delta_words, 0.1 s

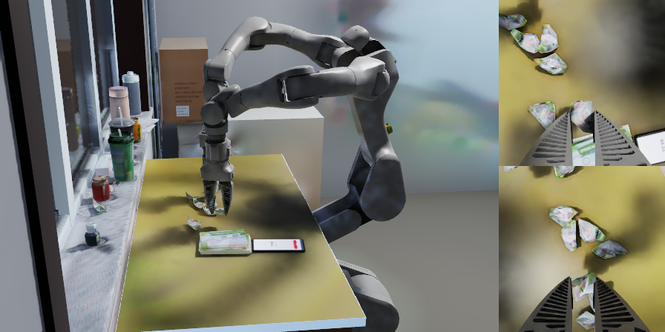R -125 744 1884, -2 100 -5, -93 0 37, 38. L -96 744 1632, 1 100 5, 98 0 -20, 38. Camera 811, 0 34 94, 100 0 0

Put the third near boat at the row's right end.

R right 2 near 1 tipaway 0 close 1 L right 0 tipaway 0 close 1
